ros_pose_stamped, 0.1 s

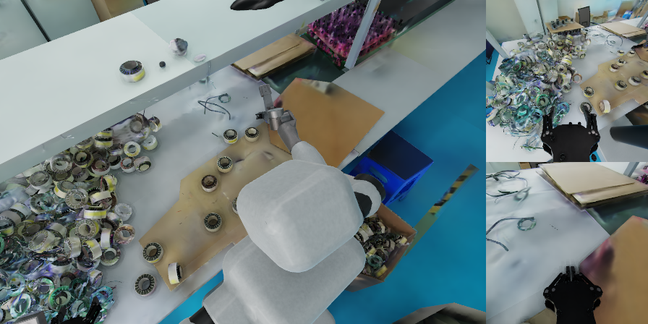R 631 -500 8, 69 -30 -66, -40 -92 0, 3. L 260 444 256, 77 -31 -55, -37 -93 0, 70. Camera -50 166 1032, 42 -34 -84, -63 -78 0
right_pose: {position: {x: 0.6313, y: -0.4999, z: 0.0076}, orientation: {x: 0.892, y: -0.188, z: 0.402, w: 0.084}}
right_gripper: {position: 0.0028}
left_pose: {position: {x: 0.2600, y: 0.4436, z: 0.2557}, orientation: {x: 0.866, y: -0.165, z: 0.463, w: 0.091}}
left_gripper: {position: 0.0702}

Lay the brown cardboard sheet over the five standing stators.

right_pose: {position: {x: 0.6315, y: -0.4988, z: 0.0053}, orientation: {x: 0.893, y: -0.187, z: 0.401, w: 0.083}}
right_gripper: {position: 0.0024}
